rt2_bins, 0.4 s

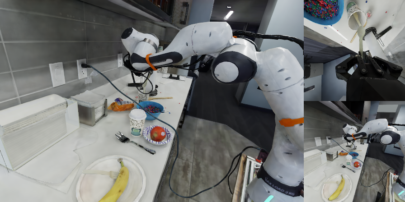R 764 -157 261, 7 -76 -65, 96 -13 25, 15. Camera 194 641 484, 51 -76 -40, -80 -59 11

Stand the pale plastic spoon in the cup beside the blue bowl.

0 128 129 104 128 128 128 255
